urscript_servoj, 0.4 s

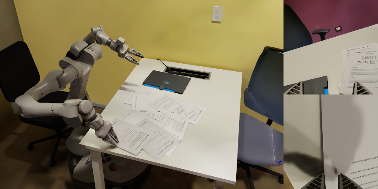R joints -153 -77 91 -115 -22 58 52, 385 -350 26, 40 26 -88, 18 92 35, 17. L joints 128 40 -137 -168 -158 63 36, 304 280 252, 92 -2 -38, -13 -96 -26, 65. Camera 932 -1404 1175, -28 78 -56, 94 34 0
servoj([-2.6716, -1.3462, 1.5833, -2.0153, -0.3831, 1.0126, 0.9033]) # right
rq_move(218) # right
servoj([2.2257, 0.7041, -2.3833, -2.9273, -2.7512, 1.0980, 0.6339]) # left
rq_move(116) # left

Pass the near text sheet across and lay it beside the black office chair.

servoj([-2.6680, -1.3386, 1.5736, -2.0145, -0.4100, 1.0170, 0.8843]) # right
rq_move(239) # right
rq_move(115) # left
